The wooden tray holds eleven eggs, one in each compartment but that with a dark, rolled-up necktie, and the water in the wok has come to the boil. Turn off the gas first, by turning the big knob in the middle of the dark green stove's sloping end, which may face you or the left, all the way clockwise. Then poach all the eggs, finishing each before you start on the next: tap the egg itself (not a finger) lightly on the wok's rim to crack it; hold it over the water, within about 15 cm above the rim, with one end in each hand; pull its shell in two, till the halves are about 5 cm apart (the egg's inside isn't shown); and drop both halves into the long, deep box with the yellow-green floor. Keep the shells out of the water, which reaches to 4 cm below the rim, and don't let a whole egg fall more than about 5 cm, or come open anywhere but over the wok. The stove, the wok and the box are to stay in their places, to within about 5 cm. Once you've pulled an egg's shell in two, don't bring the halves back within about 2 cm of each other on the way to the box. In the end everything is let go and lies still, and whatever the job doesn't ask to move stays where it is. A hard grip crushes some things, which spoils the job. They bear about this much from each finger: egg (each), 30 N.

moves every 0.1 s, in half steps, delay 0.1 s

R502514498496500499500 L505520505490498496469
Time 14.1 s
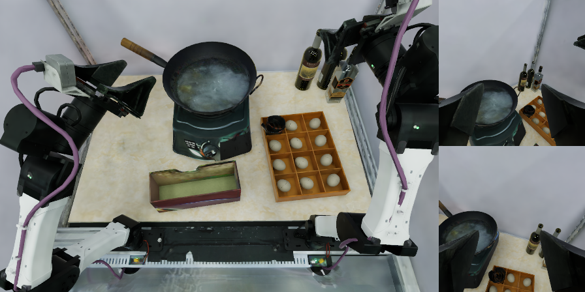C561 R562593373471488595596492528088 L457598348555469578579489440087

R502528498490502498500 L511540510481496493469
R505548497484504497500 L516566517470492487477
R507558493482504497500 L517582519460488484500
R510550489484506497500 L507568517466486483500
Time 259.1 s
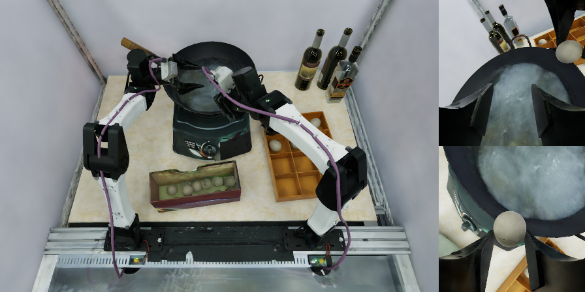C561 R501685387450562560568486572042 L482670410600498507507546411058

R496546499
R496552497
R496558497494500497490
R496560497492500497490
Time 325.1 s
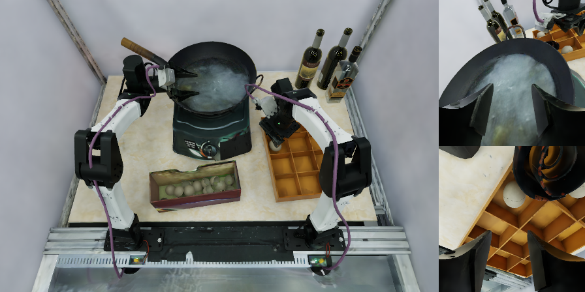C561 R550718372488598518575497566051 L478674406599502513511542410058

R501548508490496500500 L519468509511510496500
R501548506490496500500 L519468509509510495500
R501550504488496500500 L517468509509508495500
R499548506490496500500 L519470509509508495500
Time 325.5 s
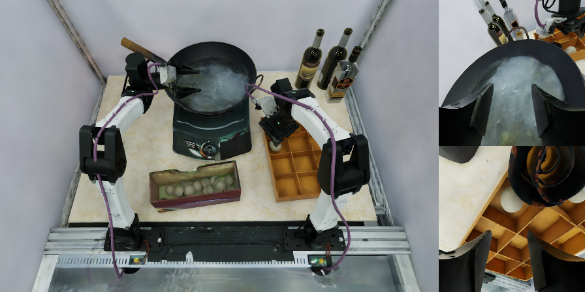C561 R550720374488598518576497565051 L479674409599501511509544411058

R499544504490496500500 L517472505507508497500
R500538502492496501500 L514472500507506497500
R500536500492496501500 L511472496506506499500
R498534500492494501500 L509472491504504499500
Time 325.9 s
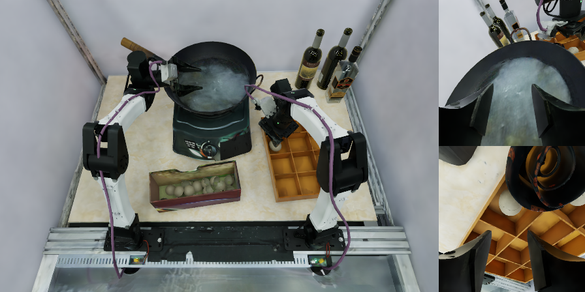C561 R550721375488598518576498565051 L480673411600500509508545411058

R498534498492494501500 L509474493504504499500
R499534496490496500500 L509476493504504499500
R501530496492496501500 L509478493
R501524494492498501500 L505482495
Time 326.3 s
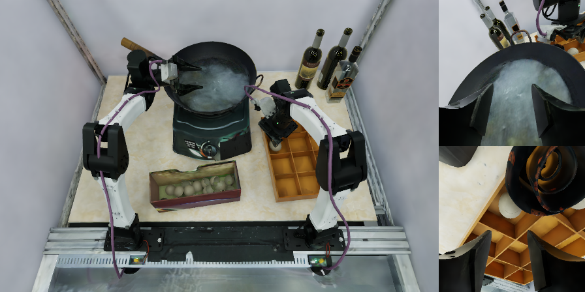C561 R549723375487598516575499566051 L481672410600499508507546412058

R501512494 L503490496
R501504496 L498492498
R501502496 L498494500
L498494500
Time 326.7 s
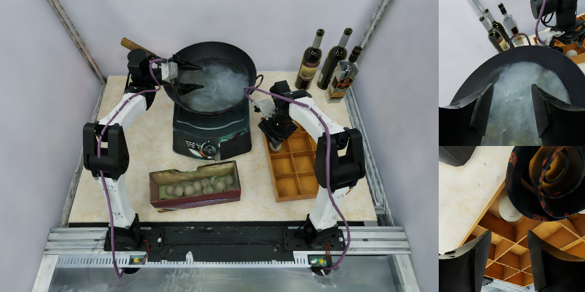C561 R550725375487598514574500567051 L482671410600499507506546411058

L498494500
L498494500
L498496500
L498496500
L498496500
L498496500
L498496500
L498496500
hold
hold
L500496500
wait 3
R500508500500496500500
R502516500500490498500
R502530500500484498500
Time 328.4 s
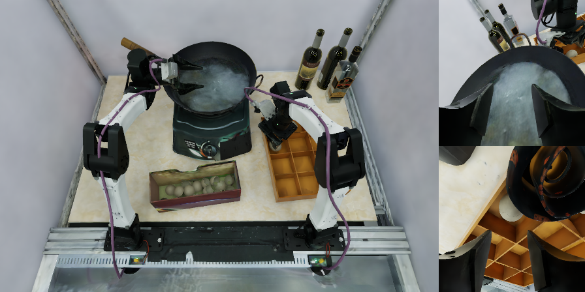C561 R550726375487598513574501567051 L482671410600499507507546412058

R501540504502480500500
R500544510504484501500
R498540514506488501500
R495530517508492503500
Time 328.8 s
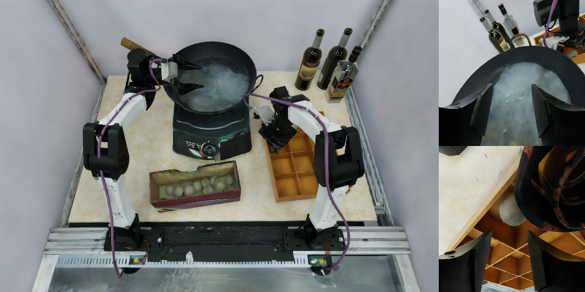C561 R551731373487599510570502572051 L482670410600499507507546412058

R494518515508494503500
R494516513506496503500
R494516511
R494520509
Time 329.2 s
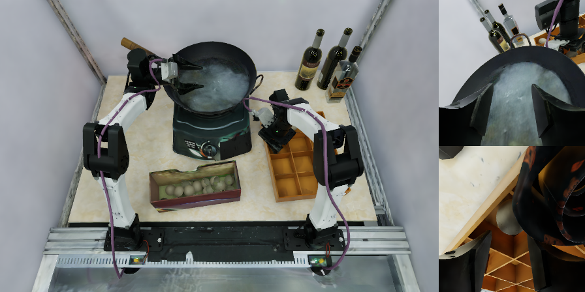C561 R551735374487598511568501573051 L482670410600499507507546412058

R494522509
R495522507
R495516505
R495510503
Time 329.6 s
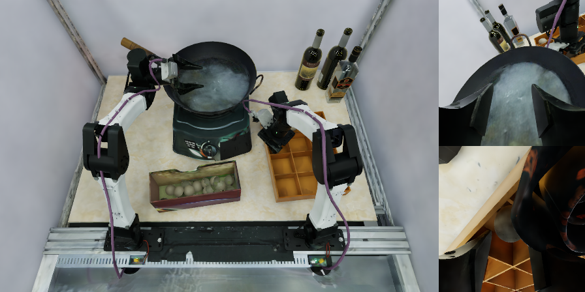C561 R551737374487598512568500573051 L482670410600499507507547412058

R498506502
R498506502
R498506502
R498506502
R498506502
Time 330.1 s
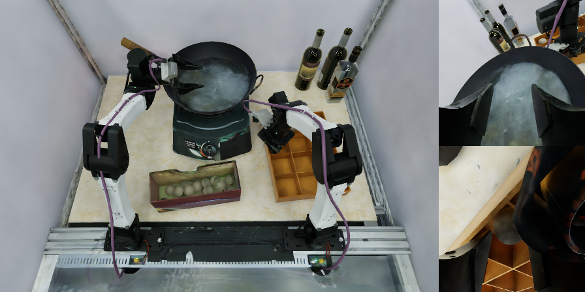C561 R550738375486598513568500573051 L482670410600499507507547412058

R498504502
hold
hold
hold
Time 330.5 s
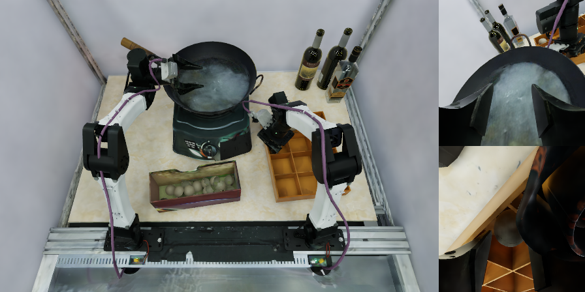C561 R550738375486598513568501574050 L482670410600499507507547412058

hold
R500500500500500500492
R500502500500500500492
R500500500500500500484
R500498502500500500486
R500496502502500500488
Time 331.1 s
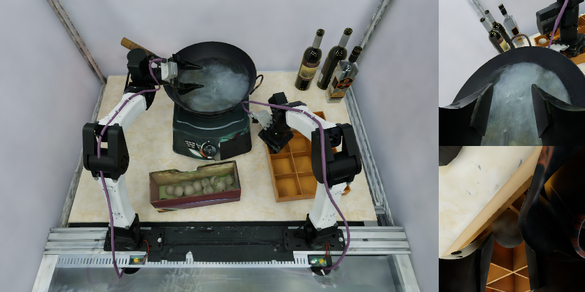C561 R550739374486598512568501574041 L482670410600499507507547412058

R500500500500500500492
R500500500500500500492
R500500500500500500492
hold
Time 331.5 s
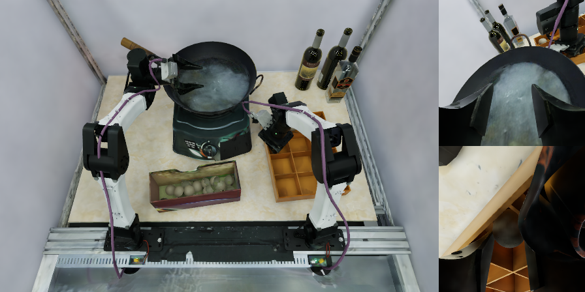C561 R550739374486598512568501574041 L482670410600499507507547412058

R500486500
R500472500
R505442497
R511412494
R509374493508500503490
R505344493513500506490
R472326498524500514490
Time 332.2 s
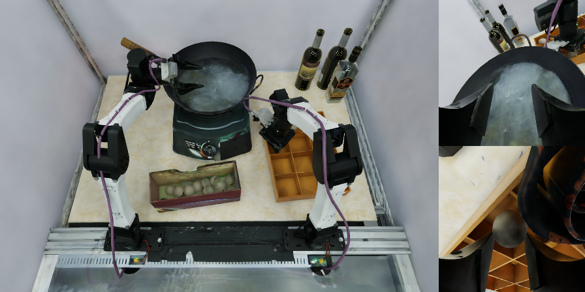C561 R551732373486599510567502574041 L482670410600499507507547412058

R470362499520500513490
R445372501523500518490
R423378500523500520490
R402362505528500525490
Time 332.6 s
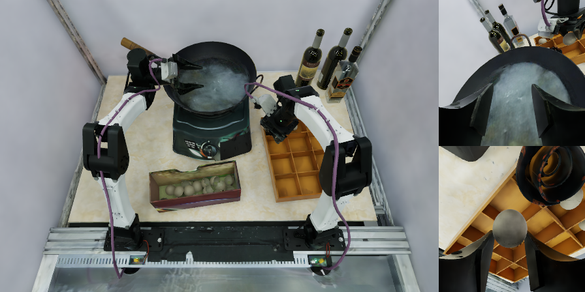C561 R548715375482596519567498575041 L482670410600499507507547412058

R420378508527502522490
R416370509532504527490
R414370509534506530490
R390364515539504533490
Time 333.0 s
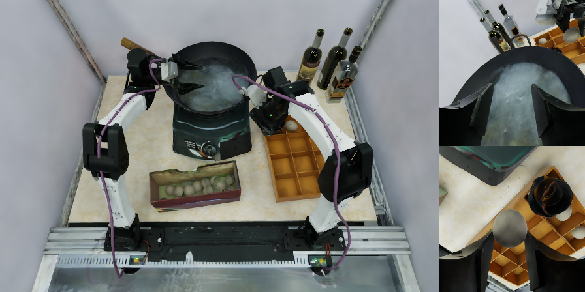C561 R535703377473592529565495576041 L482670410600499507507547412058

R408382516536504528490
R401376523541506533490
R412388529543508533490
R410388534545510534490
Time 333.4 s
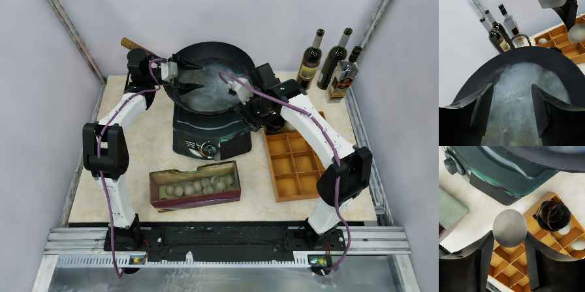C561 R521694377464586537564494577041 L482670410600499507507547412058

R410390534547506534490
R422394532543508533490
R441412537538508530490
R457428540532510525490
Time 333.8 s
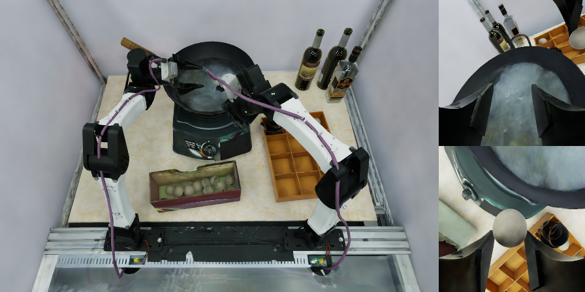C561 R509689379456577546564490577041 L482670410600499507507547412058

R466442537527508522490
R471454532523508518490
R472462526520506515490
R472466524518506515490
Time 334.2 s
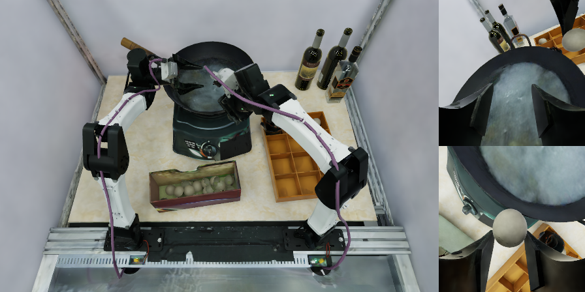C561 R506686383453571552565488575041 L482670410600499507507547412058

R472470524516504515490
R472474524514504514490
R472478524514504512490
R475478520512504512490
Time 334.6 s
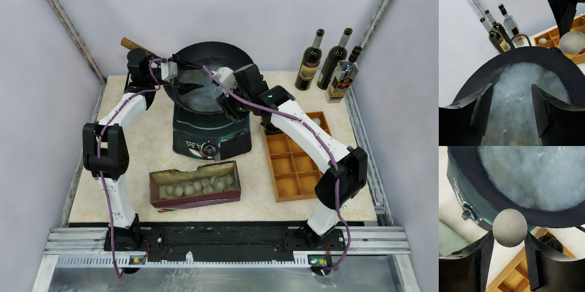C561 R504685385452569555566487574041 L482670410600499507507547412058

R479478515511504510490
R482474513511504510490
R484472512511504510490
R484472512511504510490
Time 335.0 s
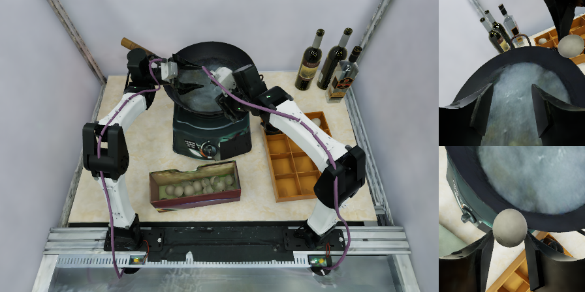C561 R503686386451568555566487574041 L482670410600499507507547412058

R484472510511504510490
R486474510509504509490
R491480507507504507490
R497484504503504505490
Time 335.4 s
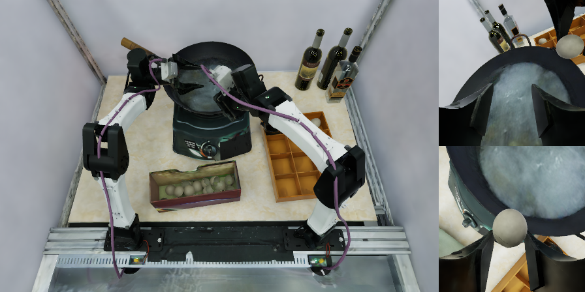C561 R501685387450565557567487573041 L482670410600499507507547412058

R502488502
R502492498
R502492498
R500492498
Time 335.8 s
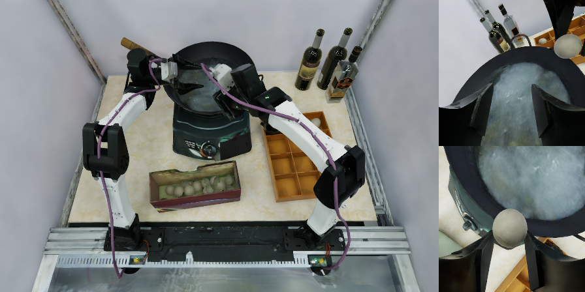C561 R501684388450564559568487572041 L482670410600499507507547412058

R500492498
R500492498
R500492498
R500492498
R500492498
R500494498
R502494498
R502494498
R502494498
R502494498
R502496498
R502496498
hold
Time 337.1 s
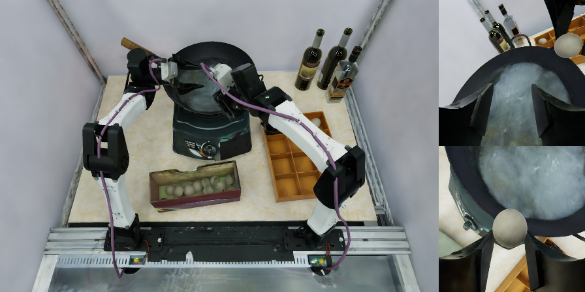C561 R501683387450564559568487572041 L482670410600499507507547412058

R500502500
R500508500
R500514500
R500522502
R500526502
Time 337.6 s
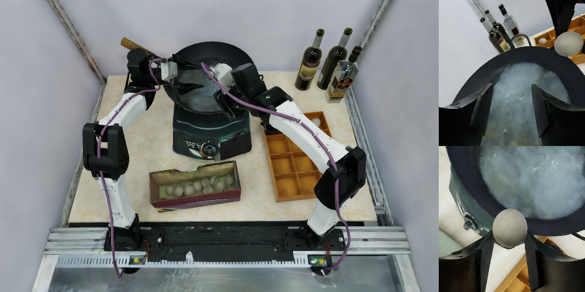C561 R501683387450564559568487572041 L482670410600499507507547412058

R500534502
R499538504
R499536504
R497536506
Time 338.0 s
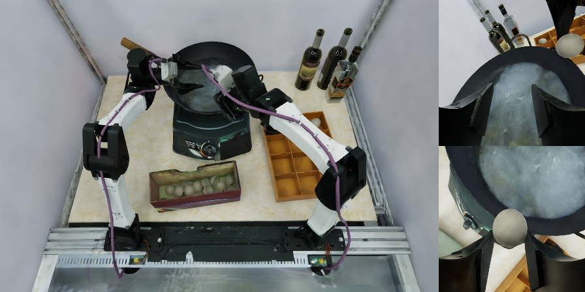C561 R501685387450564559568487572041 L482670410600499507507547412058

R499534506
R499532504
R499532504
R500500500
